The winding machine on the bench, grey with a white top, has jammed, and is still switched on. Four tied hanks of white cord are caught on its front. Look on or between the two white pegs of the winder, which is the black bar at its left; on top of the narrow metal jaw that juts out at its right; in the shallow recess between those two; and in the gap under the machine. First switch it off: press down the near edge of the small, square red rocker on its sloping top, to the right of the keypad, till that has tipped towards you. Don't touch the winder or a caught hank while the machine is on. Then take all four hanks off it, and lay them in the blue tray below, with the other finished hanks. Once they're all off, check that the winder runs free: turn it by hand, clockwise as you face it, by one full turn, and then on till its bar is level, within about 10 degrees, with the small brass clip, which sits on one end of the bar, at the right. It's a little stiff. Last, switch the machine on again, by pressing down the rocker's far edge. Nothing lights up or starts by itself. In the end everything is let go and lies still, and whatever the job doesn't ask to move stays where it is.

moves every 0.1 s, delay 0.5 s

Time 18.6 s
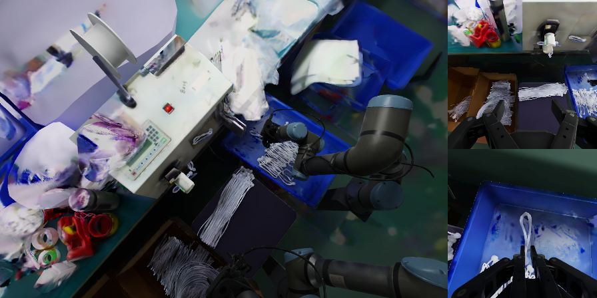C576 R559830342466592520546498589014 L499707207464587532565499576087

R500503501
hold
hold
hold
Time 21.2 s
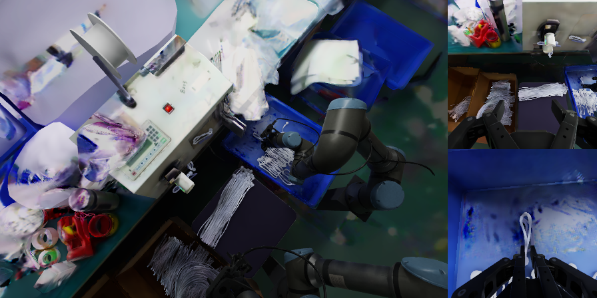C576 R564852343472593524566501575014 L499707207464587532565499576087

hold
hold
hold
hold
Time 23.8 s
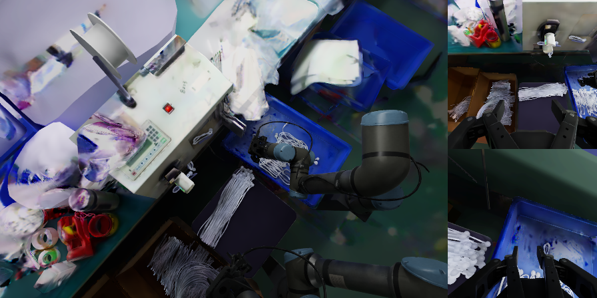C576 R539815322465589530529480594039 L499707207464587532565499576087

R471440480509481499500
R470439489509482499500
R468439495510482498500
R466442507510481498500
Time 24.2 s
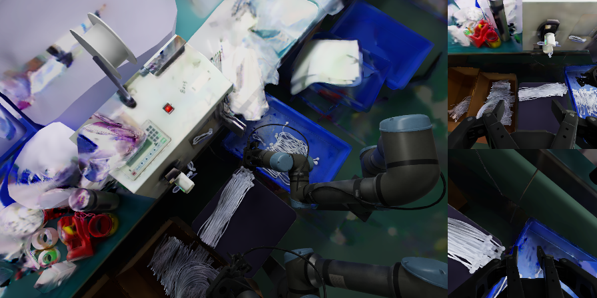C576 R530799313460587531509470595039 L499707207464587532565499576087

R465443514509481499500
R464448524509481499500
R464451528509482499500
R464456535509482498500
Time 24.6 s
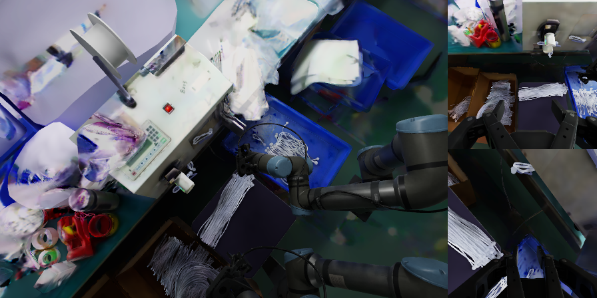C576 R518775306455584531484459590039 L499707207464587532565499576087

R464458537509482498500
R477474525506488499500
R490489511503495499500
hold
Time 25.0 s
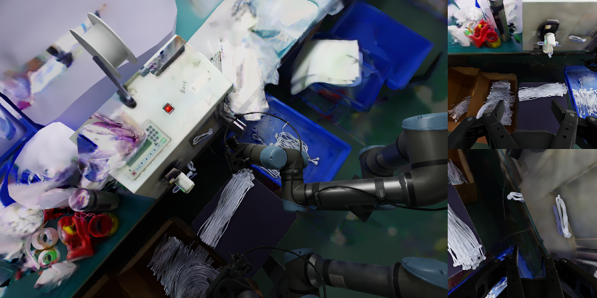C576 R507758312450581529465450580039 L499707207464587532565499576087

hold
hold
hold
R496504501
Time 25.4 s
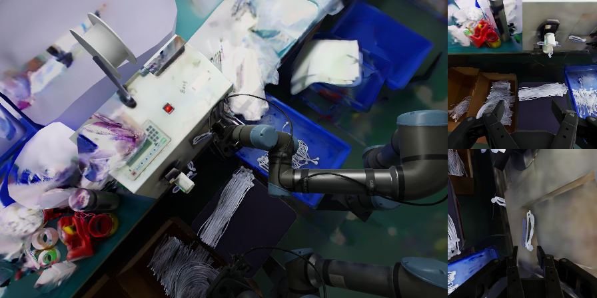C576 R496746323446580527451444567039 L499707207464587532565499576087

R492508504
R489512506
R490512506
R490512505500500501500
R490512506
R490512506
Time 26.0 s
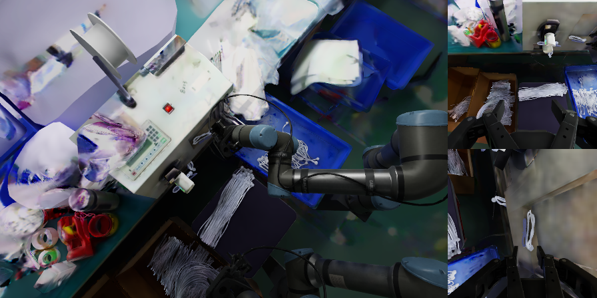C576 R495747324447580527450445567039 L499707207464587532565499576087

R491511506
R495506503500501500461
R498502502500501500461
R500500500500501500463
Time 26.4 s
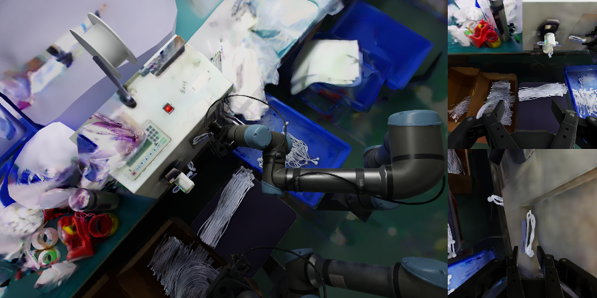C576 R492752326446580527451444567039 L499707207464587532565499576087

R500500500500500500478
R500500500500500500486
R500500500500500500486
R500500500500500500486
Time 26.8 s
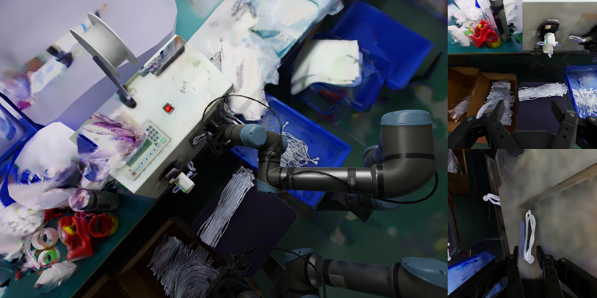C576 R490754327446580527451444567030 L499707207464587532565499576087

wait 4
R509485492
R519470485
R530458472
R534460467
R524475475
R511489490
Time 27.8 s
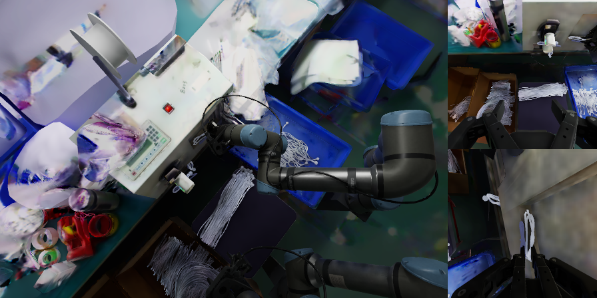C576 R490754327446580527452444567014 L499707207464587532565499576087

hold
hold
hold
R503506498499501500490
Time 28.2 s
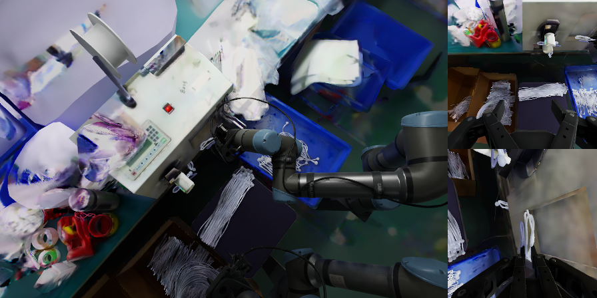C576 R501740316446580527452444567014 L499707207464587532565499576087

R511520493497505500490
R522539487494511499490
R534554482491516499490
R542562481490519499490
R547563482491520500490
R547556484492519500490
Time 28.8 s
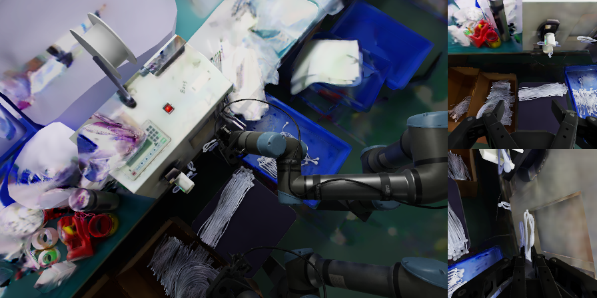C576 R501741316446580527452444568014 L499707207464587532565499576087

R541545488494515500490
R528528492496510500490
R512512497499504500490
R503501499
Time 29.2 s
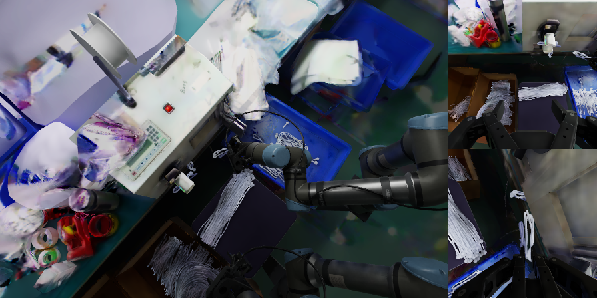C576 R514761310453583529466453582014 L499707207464587532565499576087

hold
hold
hold
hold
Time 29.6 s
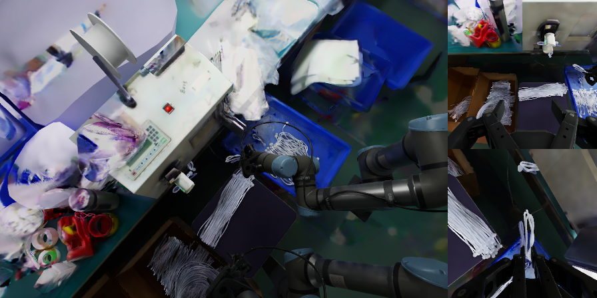C576 R527776306459586531482459589014 L499707207464587532565499576087

R500505502499502500490
R502522509495508500490
R505546518491516501490
R510570528487523501490
R518586533485529501490
R527596537483533501490
R537600537482536501490
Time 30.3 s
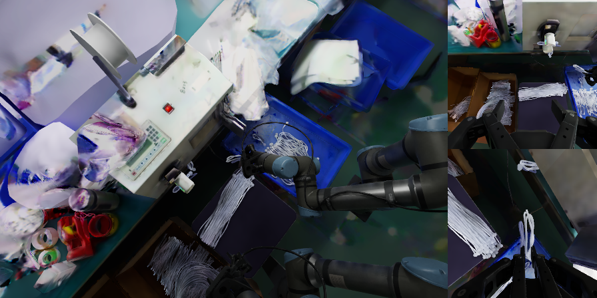C576 R527777306459586531483459590014 L499707207464587532565499576087

R544598534483536500490
R547590529484534500490
R546576522487530500490
R539558516489524500490
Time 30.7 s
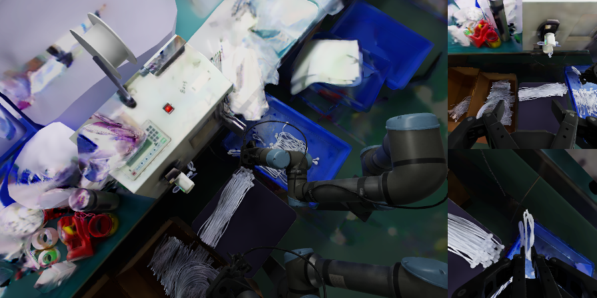C576 R531801316466590528511474596014 L499707207464587532565499576087

R527536508493515500490
R512517503497507500490
R503505500
hold
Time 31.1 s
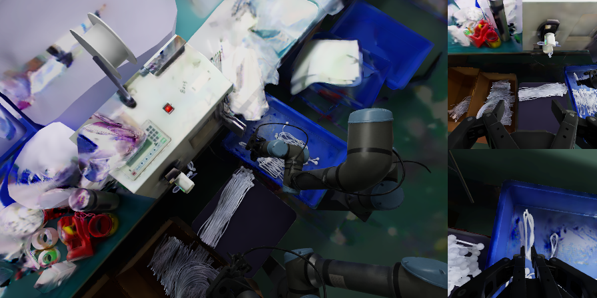C576 R547835327476595522551494586014 L499707207464587532565499576087

hold
hold
R500503500
R500504500
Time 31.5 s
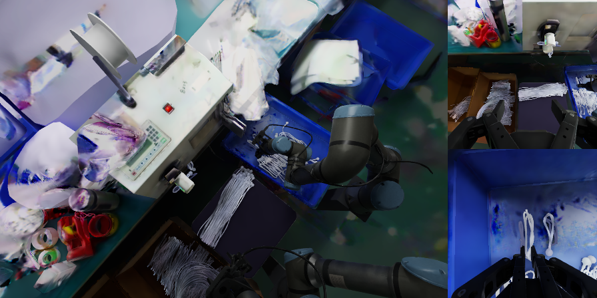C576 R555847330479596519566500575014 L499707207464587532565499576087

R500505500
R500505500
R500505500
R500504500
R499503500
R500503500
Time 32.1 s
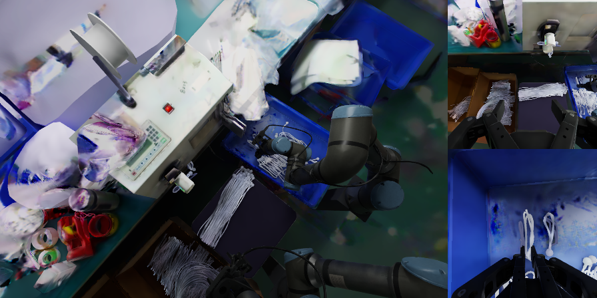C576 R555848330479596519566500575014 L499707207464587532565499576087

R500503500
R500503500
R500504500
R500503500
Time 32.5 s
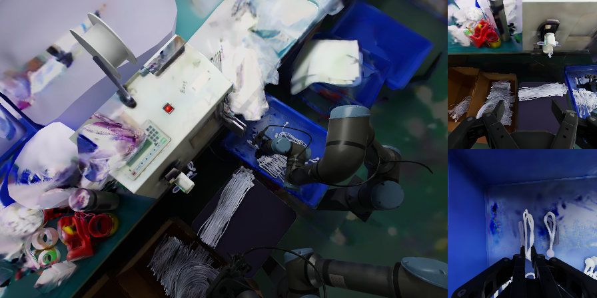C576 R555850330479596519566500575014 L499707207464587532565499576087

R500503500
R500503500499499500490
R500504500
R499503500
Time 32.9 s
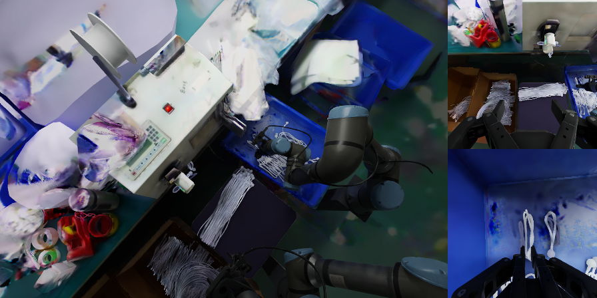C576 R555851330479596519566500575014 L499707207464587532565499576087

R500503500
R500502500500500500539
R500501500500500500539
R500500500500500500539
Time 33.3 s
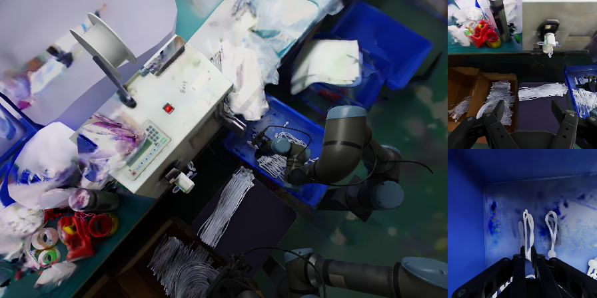C576 R555852330479596518565500576014 L499707207464587532565499576087

R500500500500500500527
R500500500500500500516
hold
hold
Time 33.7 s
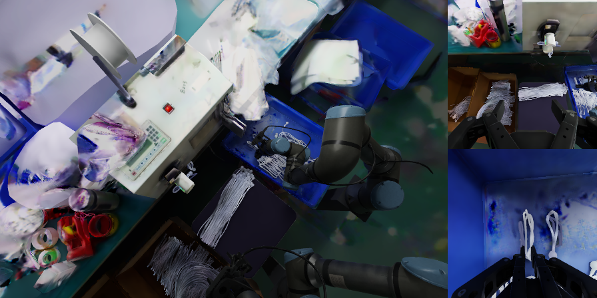C576 R555852330479596518565500576025 L499707207464587532565499576087

hold
hold
hold
hold
